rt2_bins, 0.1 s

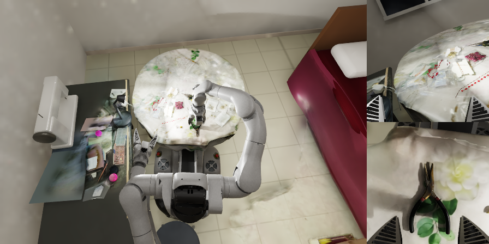R 491 -49 35, 0 -1 -100, -10 99 -1, 84. L 364 263 122, 94 1 -35, -11 -94 -31, 119. Camera -163 20 1300, 46 1 -89, 3 -100 0

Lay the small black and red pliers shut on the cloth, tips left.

0 128 128 127 128 128 129 73 128 128 128 128 128 128 2
